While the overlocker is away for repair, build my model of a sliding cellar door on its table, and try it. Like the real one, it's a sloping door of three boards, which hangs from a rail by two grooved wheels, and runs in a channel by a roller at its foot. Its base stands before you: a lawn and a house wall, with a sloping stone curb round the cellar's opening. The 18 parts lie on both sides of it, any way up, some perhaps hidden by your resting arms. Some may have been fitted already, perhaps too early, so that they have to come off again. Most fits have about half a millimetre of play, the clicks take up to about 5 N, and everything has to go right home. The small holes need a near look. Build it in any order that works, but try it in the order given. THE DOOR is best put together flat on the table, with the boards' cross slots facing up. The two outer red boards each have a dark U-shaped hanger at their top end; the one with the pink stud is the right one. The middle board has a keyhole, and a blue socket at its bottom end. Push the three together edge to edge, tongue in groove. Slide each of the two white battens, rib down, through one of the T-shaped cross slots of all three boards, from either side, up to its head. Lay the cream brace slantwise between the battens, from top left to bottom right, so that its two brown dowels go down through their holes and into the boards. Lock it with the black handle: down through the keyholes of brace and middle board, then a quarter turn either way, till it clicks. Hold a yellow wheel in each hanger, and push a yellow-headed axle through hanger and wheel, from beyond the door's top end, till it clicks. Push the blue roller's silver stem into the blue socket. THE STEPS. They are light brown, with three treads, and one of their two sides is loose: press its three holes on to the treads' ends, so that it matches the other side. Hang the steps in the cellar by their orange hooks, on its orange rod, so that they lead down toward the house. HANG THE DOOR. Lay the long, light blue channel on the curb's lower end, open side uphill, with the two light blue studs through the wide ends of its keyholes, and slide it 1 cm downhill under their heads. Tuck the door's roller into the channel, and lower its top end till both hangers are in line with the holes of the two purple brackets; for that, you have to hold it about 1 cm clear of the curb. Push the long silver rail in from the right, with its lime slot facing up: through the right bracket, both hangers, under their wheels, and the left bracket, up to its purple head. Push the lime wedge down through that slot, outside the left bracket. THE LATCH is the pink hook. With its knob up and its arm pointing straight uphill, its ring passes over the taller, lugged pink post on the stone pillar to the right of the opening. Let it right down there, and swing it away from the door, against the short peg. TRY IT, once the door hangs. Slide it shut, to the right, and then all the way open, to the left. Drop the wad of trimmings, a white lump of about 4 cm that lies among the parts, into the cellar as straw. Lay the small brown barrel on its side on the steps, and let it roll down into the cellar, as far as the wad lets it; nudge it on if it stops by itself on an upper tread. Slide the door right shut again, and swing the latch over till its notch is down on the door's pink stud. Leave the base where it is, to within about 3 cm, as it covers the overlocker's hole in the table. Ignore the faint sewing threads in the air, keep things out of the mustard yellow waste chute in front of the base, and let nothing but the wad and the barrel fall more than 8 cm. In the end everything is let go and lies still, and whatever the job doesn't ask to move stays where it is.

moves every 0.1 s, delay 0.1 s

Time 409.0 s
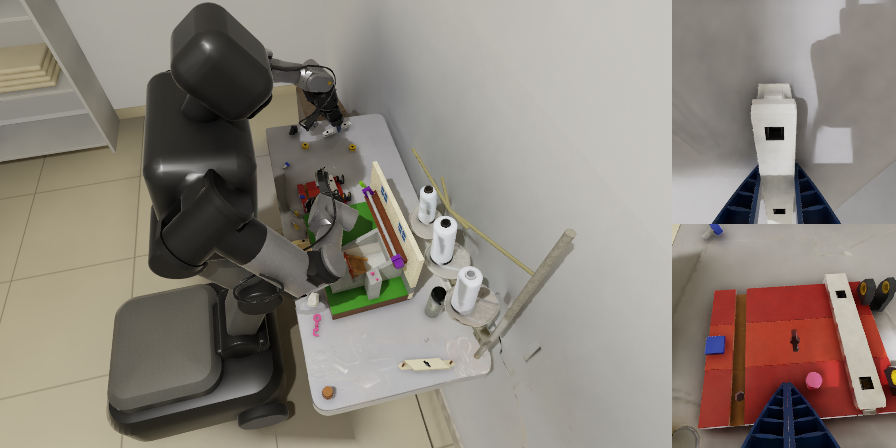C553 R481767473483569571597499524000e483693364 L495769572522597515444500583021e434671521

R500508493
R500507493
R500507493
R500507493
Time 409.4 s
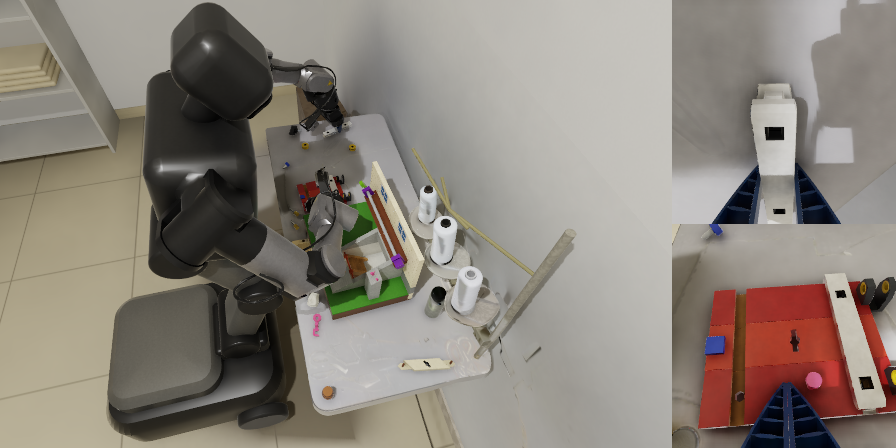C553 R481767473483569571597499524000e483693364 L495769571522596515444500583021e434670522

R500508493
R500508493
R500508493 L499495501
R500509493 L499490501
R500509493 L498482497500498500490
R500509493 L496477493500496500490
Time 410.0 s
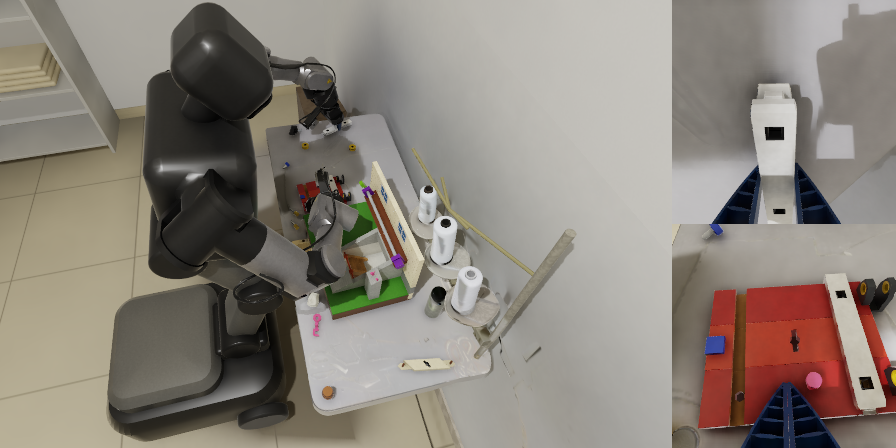C553 R481767473483569571597499524000e483693364 L495765571522596515442501581021e430668524

R500508493 L489480483499491501490
R500508493 L482485474498485502490
R500508493 L475493463498480502490
R500507493 L472499457498476502490
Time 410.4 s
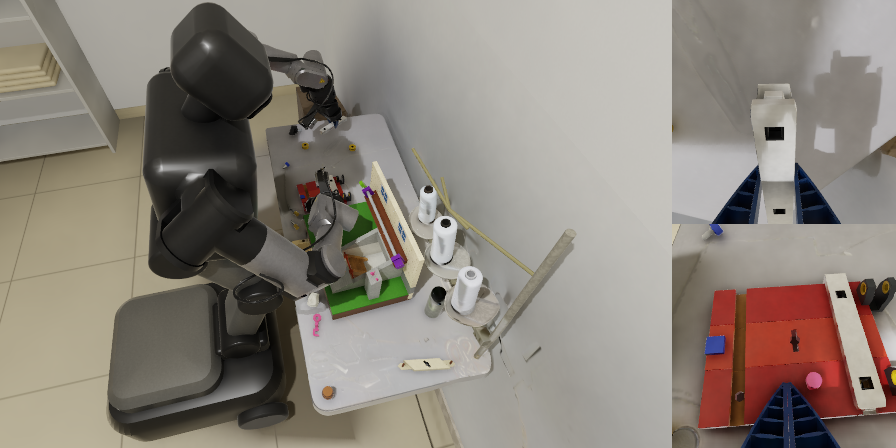C553 R481767473483569571597499524000e483693364 L488758562517597518424502565021e421661528

R500507493 L469503451498474503490
R500507493 L469502452499474502490
R500508493 L470501453500474501490
R500508493 L471501453501474501490
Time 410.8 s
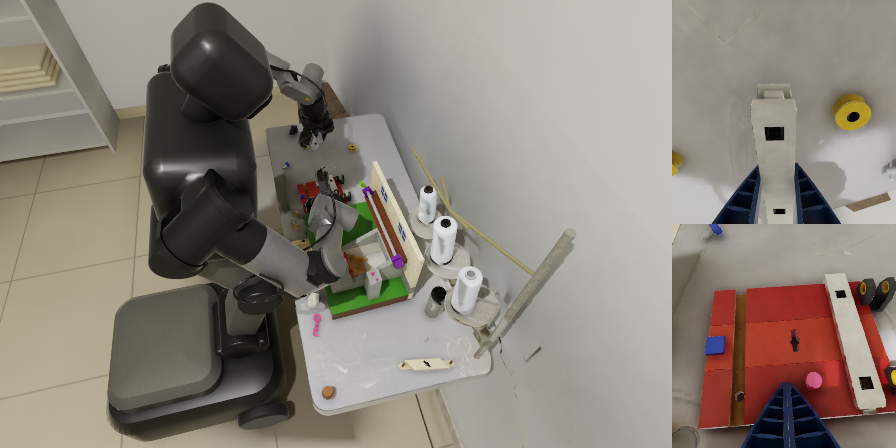C553 R481767473483569571597500524000e483693364 L475759542506598521404500527021e415660529

R500508493 L473501453501474500490e492516494
R500508493 L473502451501474500490
R500509493 L476506456501476500490
R500509493 L480509460501479499490
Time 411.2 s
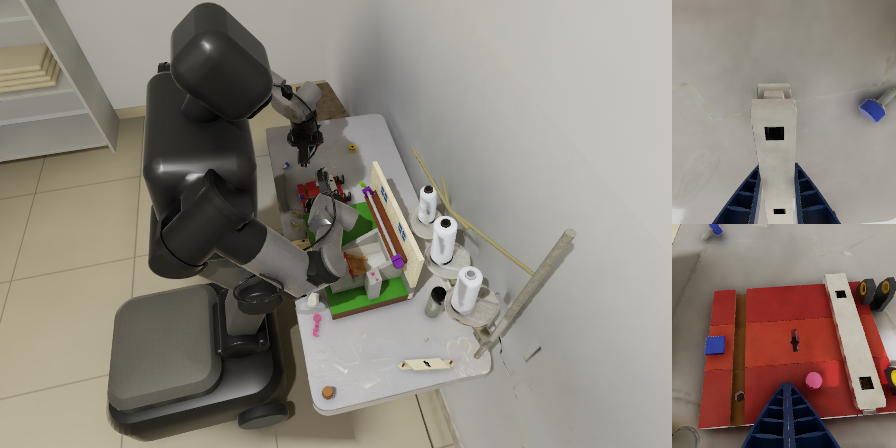C553 R481767473483569571597499524000e483693364 L464760524497597525401500487020e413665527

R500509493 L484515471501486500490e507512495
R500508493 L490520480501492500490e511507497
R500508493 L498516493501497500490
R500508493 L500513496
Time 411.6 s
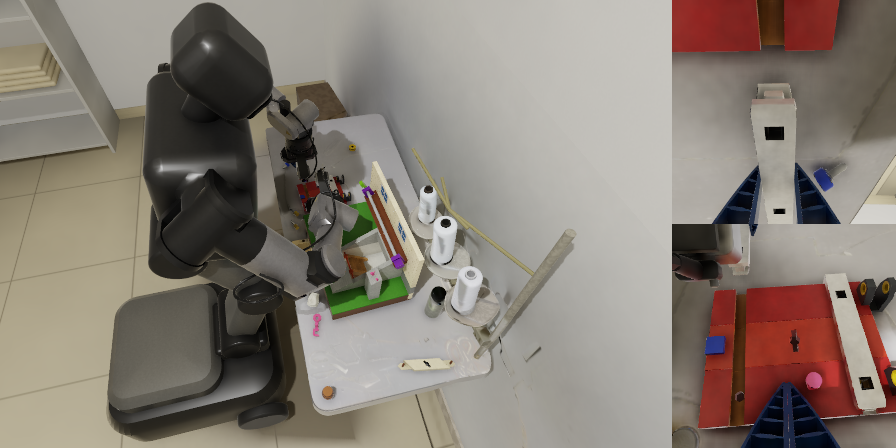C553 R481767473483569571597499524000e483693364 L458767516492596526404500471020e414670525

R500507493 L502506499
R500507493 L502502498e504497501
R500507493 L502501499e504497502
R500508493
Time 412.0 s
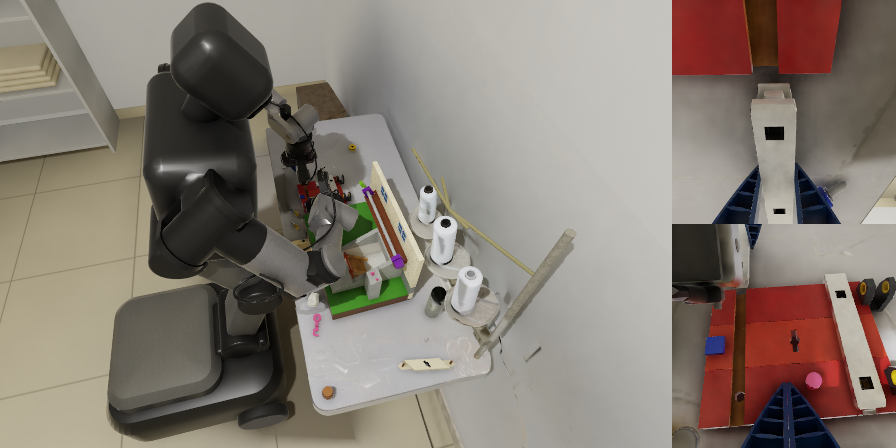C553 R481767473483569571597500524000e483693364 L459768515492596525404500472020e415671524

R500508493
R500508493
R500508493
R500509493
R500509493 L502498499
R500509493 L503497498500500499490
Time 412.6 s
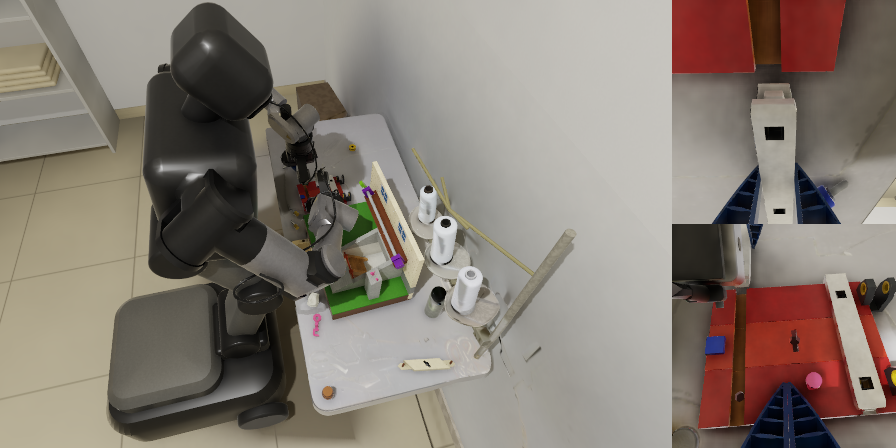C553 R481767473483569571597499524000e483693364 L459768515493596525404500472020e416671525

R500508493 L503498497
R500508493 L502499497e509492504
R500508493 L503499493e512492503
R500507493 L503499492
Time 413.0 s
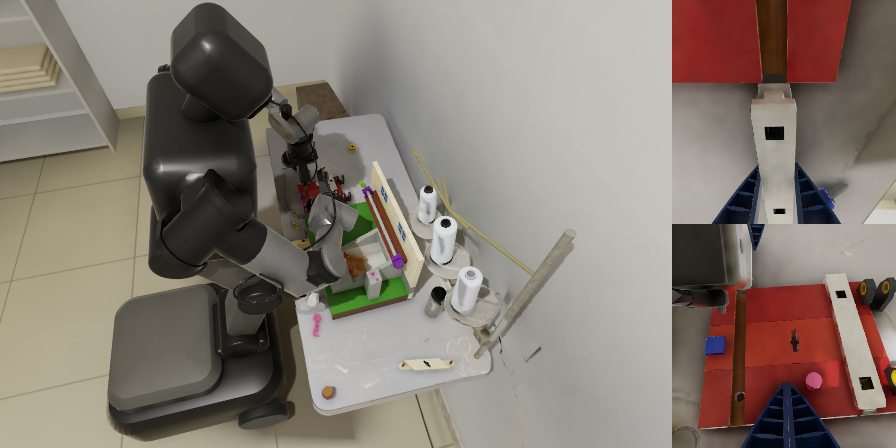C553 R481767473483569571597499524000e483693364 L460768514493596526404501471021e418670525

R500507493 L501500494
R500507493 L501501492
R500508493 L503501488e511496501
R500508493 L504501485e514495501
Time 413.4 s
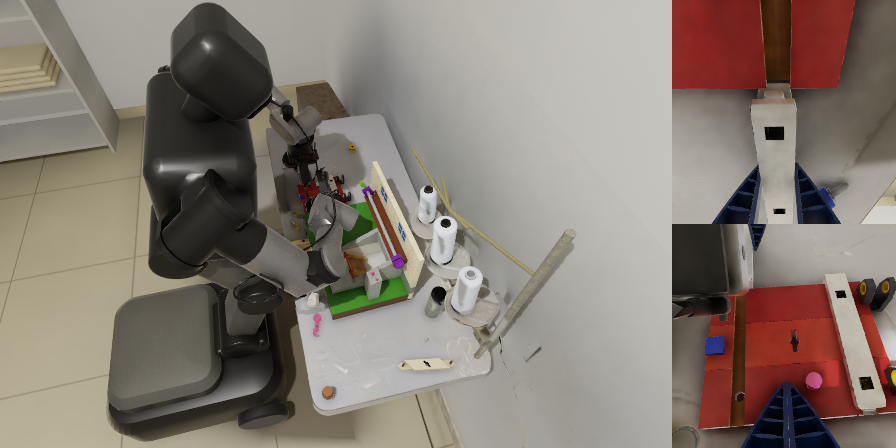C553 R481767473483569571597499524000e483693364 L460768512492596526404501470021e421670525

R500508493 L506499486
R500508493 L503499490
R500508493 L503500489
R500508493 L503500490e512496500
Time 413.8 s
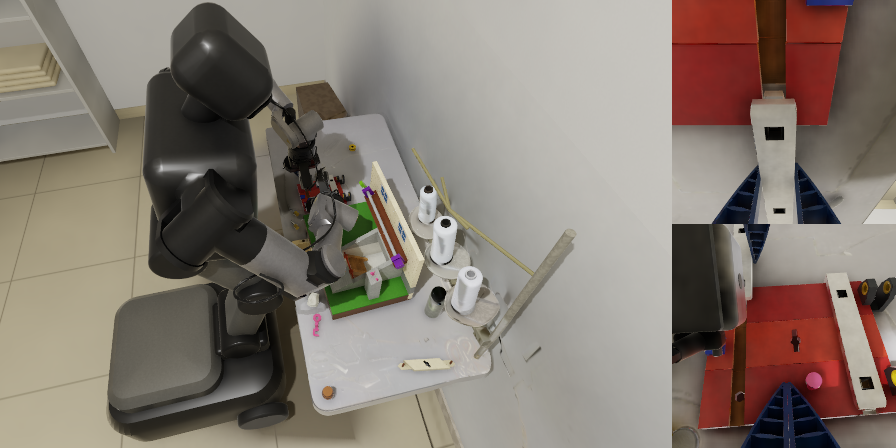C553 R481767473483569571597499524000e483693364 L462768507493596526404501471021e425669525

R500509493 L503500491e514494501
R500509493 L503499494
R500508493 L502500494
R500508493 L502500492
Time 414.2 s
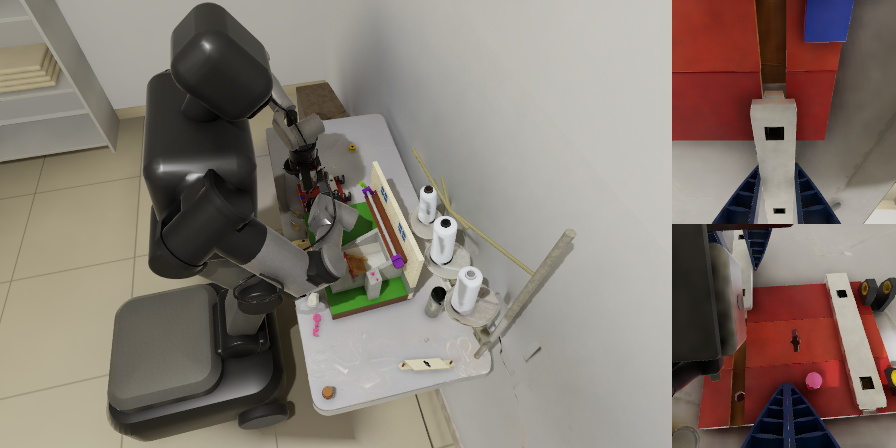C553 R481767473483569571597499524000e483693364 L463768504493596526404501471021e429668524

R500508493 L502500492e512494500
R500508493 L502500495e513491501
R500507493 L502499499
R500507493
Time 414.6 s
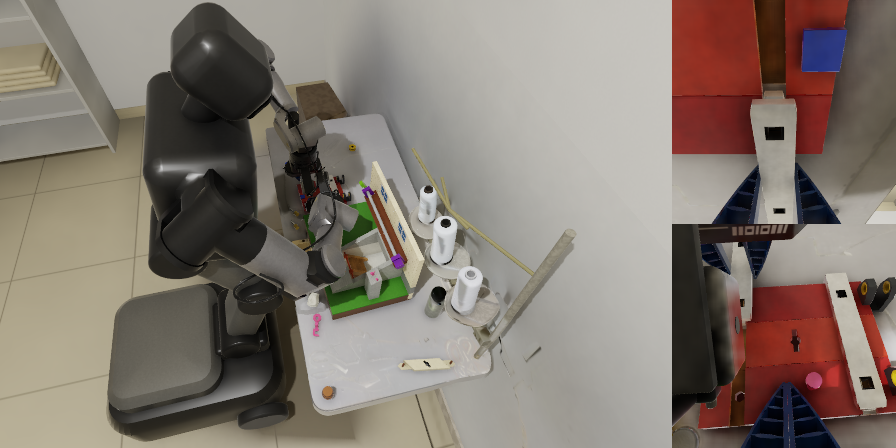C553 R481767473483569571597500524000e483693364 L463768503493596525404501472021e432667524

R500507493
R500508493
R500508493
R500508493
R500508493
R500509493
R500509493 L500500500500500500514
R500509493 L500500500500500500509
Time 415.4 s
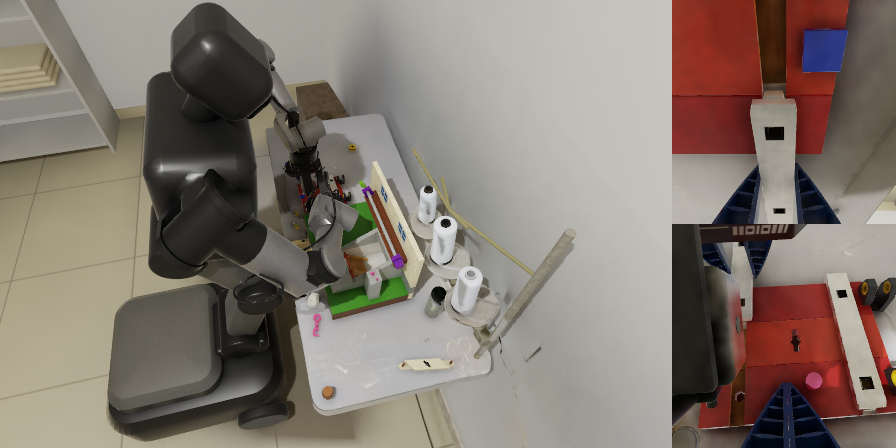C553 R481767473483569571597499524000e483693364 L463768503493596526404501472022e432667524

R500508493 L500500500500500500506
R500508493
R500508493
R500507493
R500507493 L498500505493500498500
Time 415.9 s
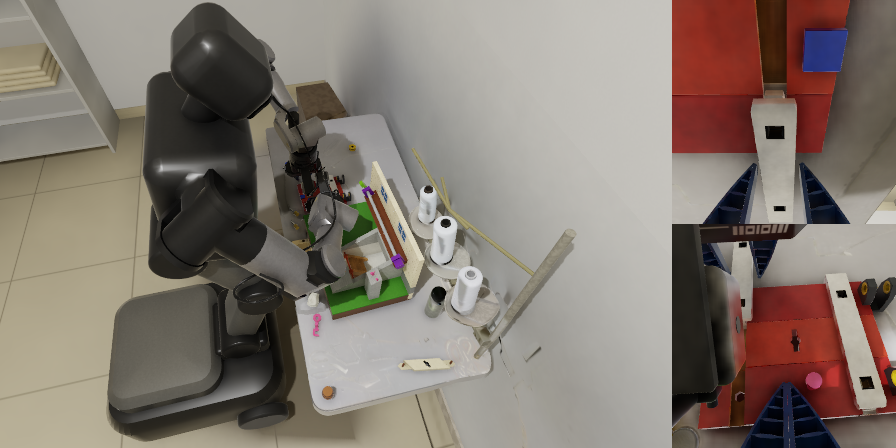C553 R481767473483569571597500524000e483693364 L463768503493596526404501472029e430665525

R500507493 L496500511485500496500
R500508493 L494500519484499495500
R500508493 L494500519485499495500
R500508493 L493500518485499496500
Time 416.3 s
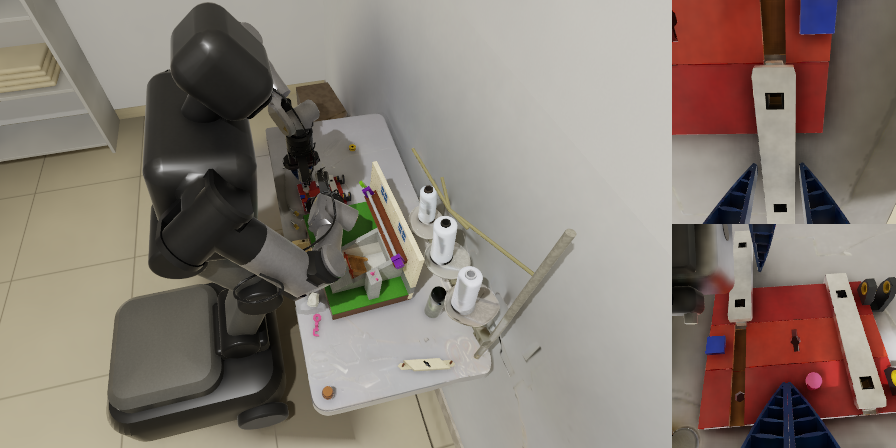C553 R481767473483569571597499524000e483693364 L462768507501600501404501473029e422655530

R500508493 L495500518485499496500
R500509492 L495500519485499496500
R500509492 L495500519485498495500
R500509493 L495501519485497495500
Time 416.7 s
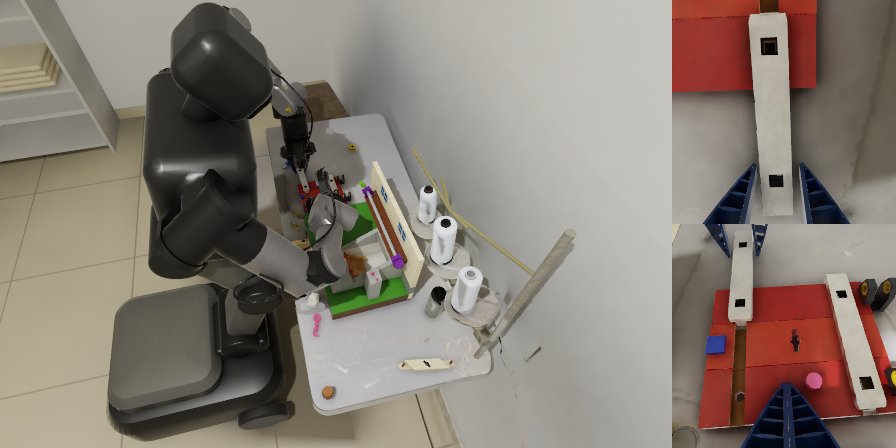C553 R481767473483569571597499524000e483693364 L460768512508597477404501473029e415649531

R500509493 L494501519484498496500
R500509492 L495501517483498496500
R500509493 L496501516482498496500
R500509493 L497502510491498498471
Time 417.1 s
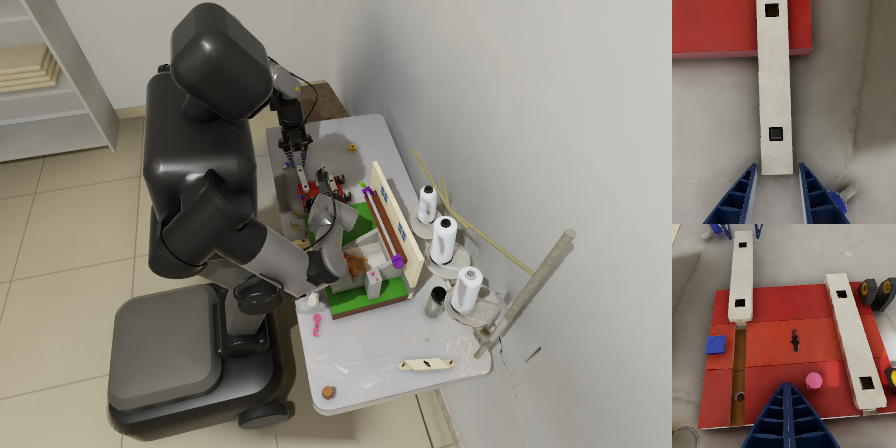C553 R481767473483569571597499524000e483693364 L458767519514588454404501473029e411653531

R500508492 L500502503498498499471
R500508492 L501500498499499500486
R500508493
R500508493
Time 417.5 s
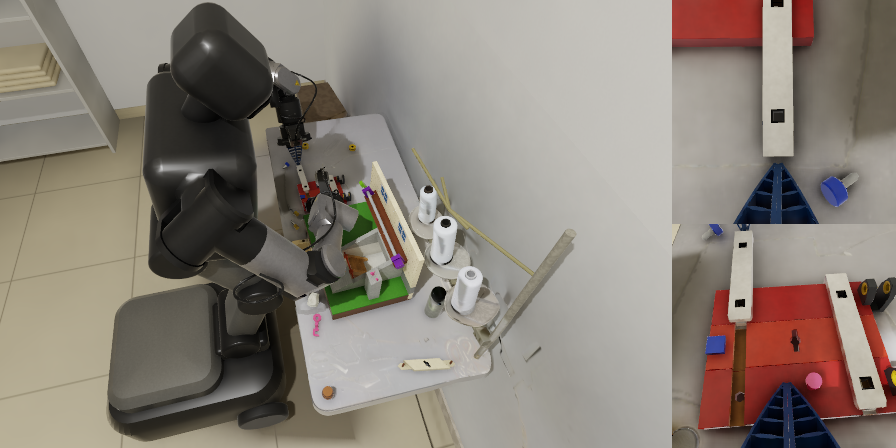C553 R481767473483569571597499524000e483693364 L458768520515587453404501471000e411656530

R500508492
R500508492 L502500490
R500509493 L505500482
R500509493 L505500479
R500509492 L505500479
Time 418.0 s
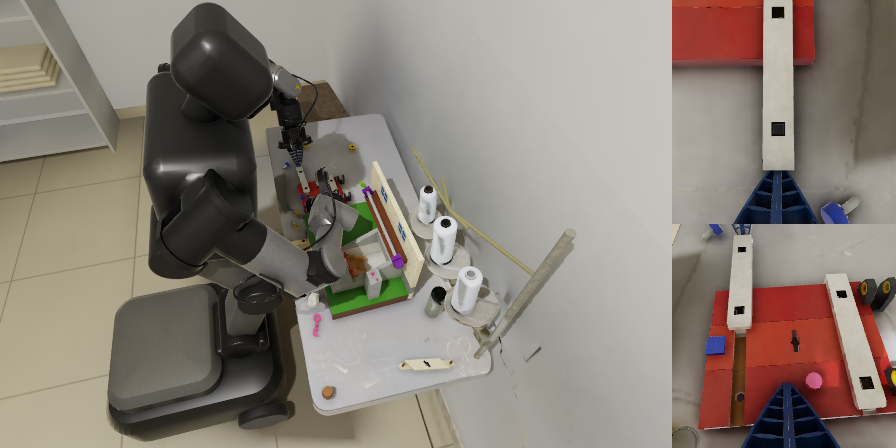C553 R481767473483569571597499524000e483693364 L460768514515587452404500470000e411656530

R500509492 L506500479
R500508493 L506499479
R500508493 L505499481
R500508492 L504500484
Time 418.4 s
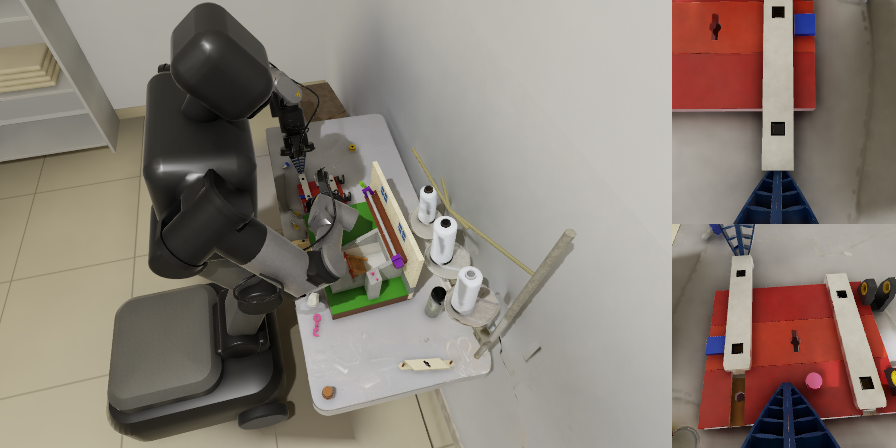C553 R481767473483569571597499524000e483693364 L462768505515587452404500471000e412655530

R500508492 L503500488
R500508493 L502499493
R500508493 L502500494
R500508492 L502500495
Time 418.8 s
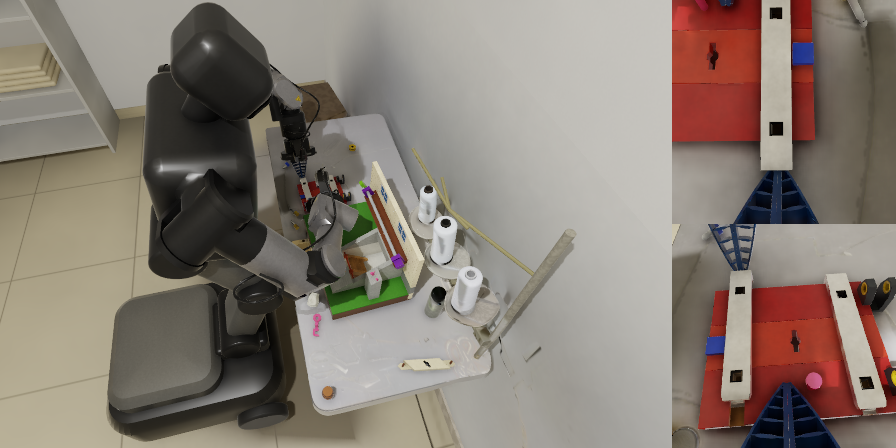C553 R481767473483569571597499524000e483693364 L463768501515587452404500471000e412655530

R500509492 L502500494
R500509493 L502500494e497503499
R500509493 L502500494e497503499
R500509492 L501500493
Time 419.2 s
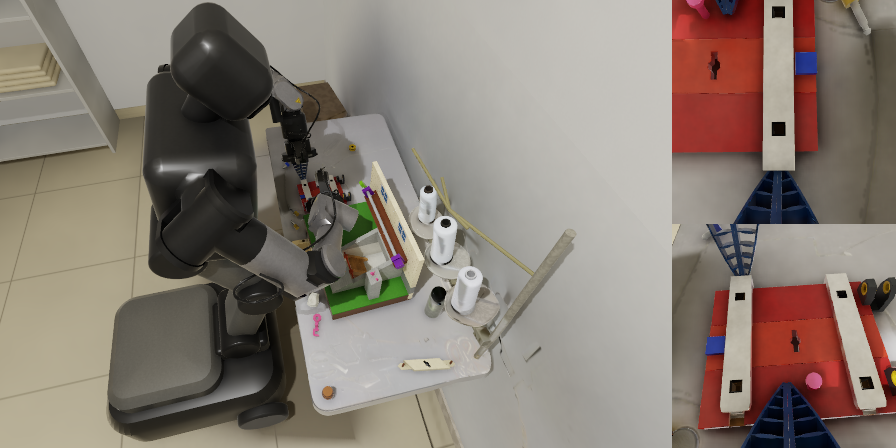C553 R481767473483569571597499524000e483693364 L464768499515587453404501471000e412655530

R500509492 L501500494
R500508493 L501500496
R500508493 L501500497
R500508492 L501500497
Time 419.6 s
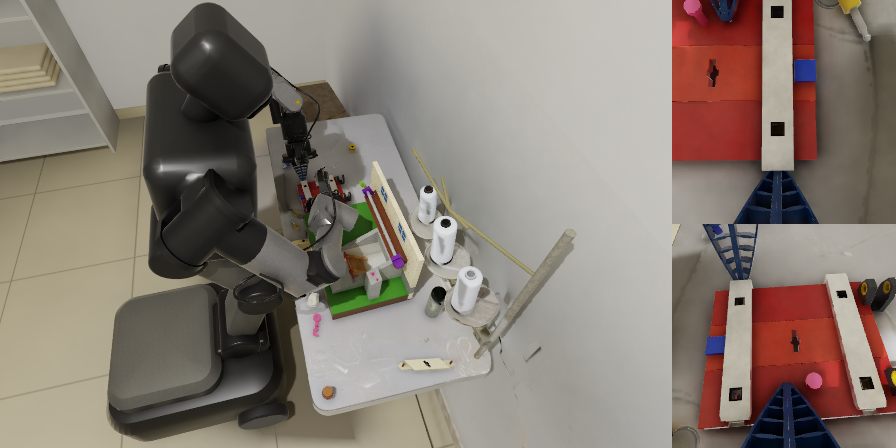C553 R481767473483569571597499524000e483693363 L464768498515587453404501471000e412655530

R500508492 L501500497
R500508493 L501500497
R500508493 L501500497
R500508492 L500499497
R500508492 L500499497
R500509493 L501500497
R500503492 L499496502
R500498492 L498493506
R501485490497500500500 L496481514
R503472490498501500500 L494470520
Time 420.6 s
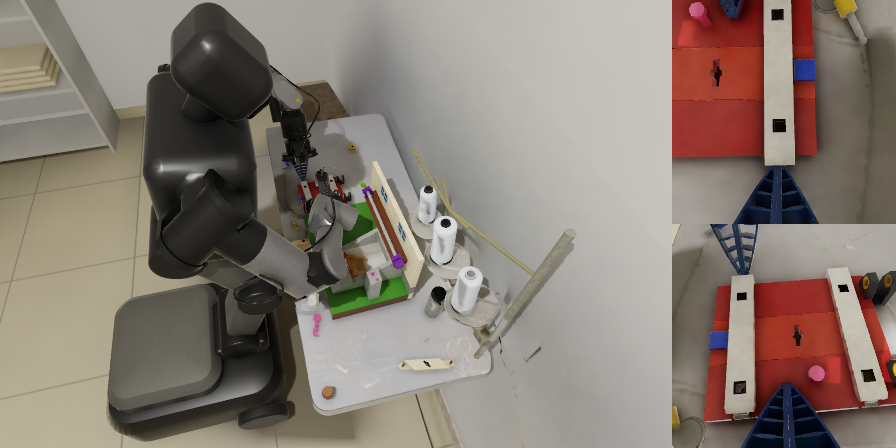C553 R481765470483572568597501523000e484692360 L464764500515586452404500471000e411651531

R510462484498505501500 L495460517
R514462474495508503500 L496455511
R513473479496506502540 L498471505
R509485488498503501540 L499489503
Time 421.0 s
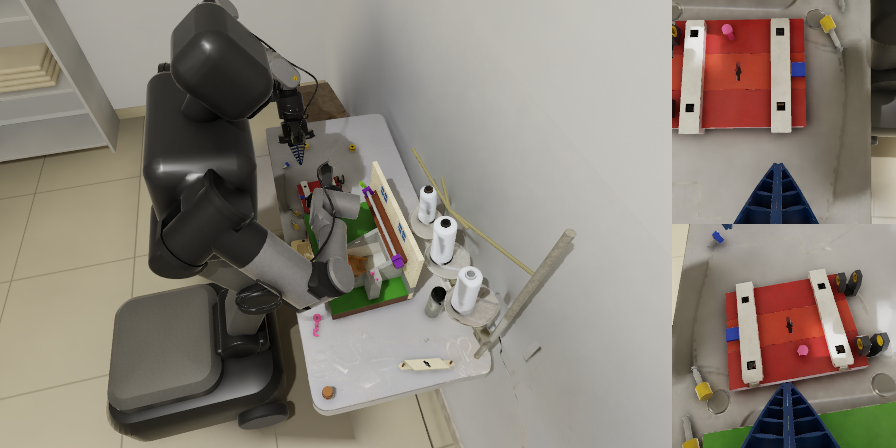C553 R485751462486574565599506515012e488689353 L463749505515587453404501471000e409640532

R506491490498503501533 L498495500
R507491490498503501513e499500492 L499494501
R507490489498503501500e499500492 L499494501
R506491489498504502500 L500495502
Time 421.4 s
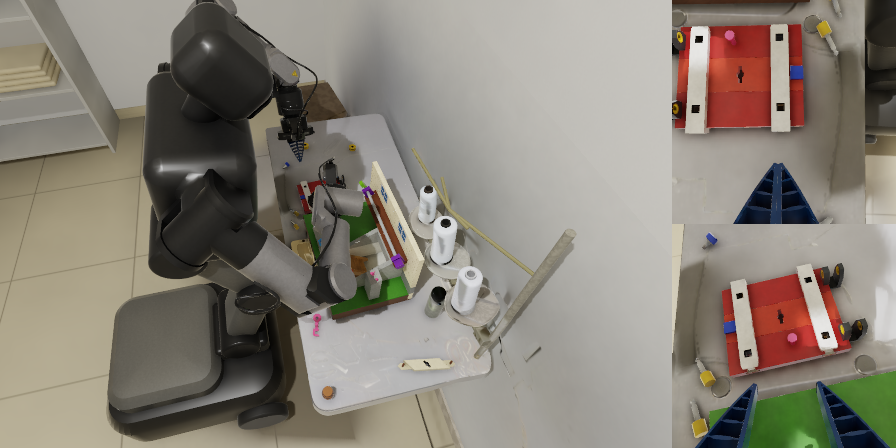C553 R487748458487576563599508510044e489687349 L462747504515587452404501471000e408637532

R506491489498504501500 L500495502
R506491489498503501500 L499494501
R504494493 L499496501
R505494493499502501500
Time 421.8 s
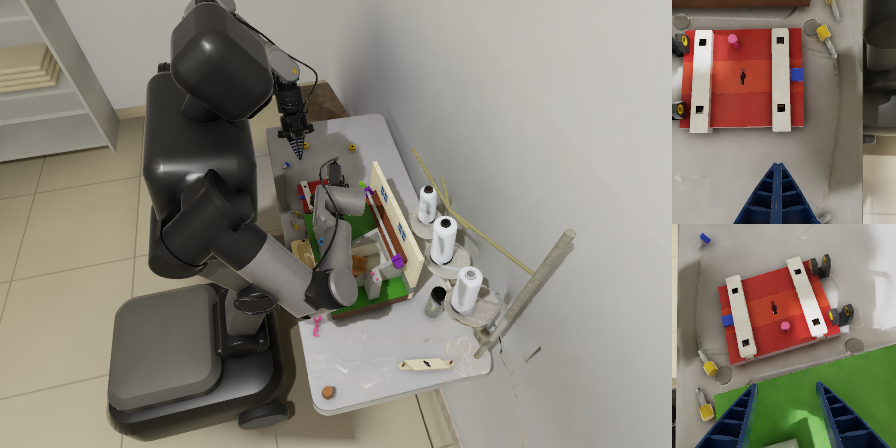C553 R489745454488578562599510506044e489686346 L462745504515587452404501471000e408635532

R505492491498504501500
R507491490498504501500
R506490490498503501500
R507490489498504501500
